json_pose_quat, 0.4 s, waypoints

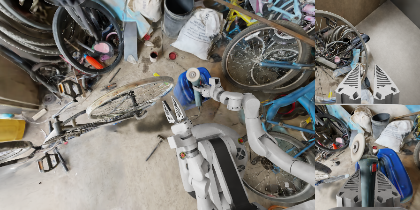R 638 18 515, 58 17 -80, 4 -98 -17, 57. L 512 305 834, 99 17 4, 7 -62 78, 53. Camera 398 392 1416, 18 -5 -98, -23 -97 0
{"right": {"position": [0.638, 0.018, 0.515], "rotation": [0.089, -0.948, 0.006, -0.306], "gripper": 0.057}, "left": {"position": [0.512, 0.305, 0.834], "rotation": [0.256, 0.596, 0.349, 0.676], "gripper": 0.053}}

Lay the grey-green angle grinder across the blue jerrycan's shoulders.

{"right": {"position": [0.636, 0.016, 0.500], "rotation": [0.086, -0.949, 0.007, -0.302], "gripper": 0.017}, "left": {"rotation": [0.259, 0.596, 0.351, 0.674], "gripper": 0.054}}
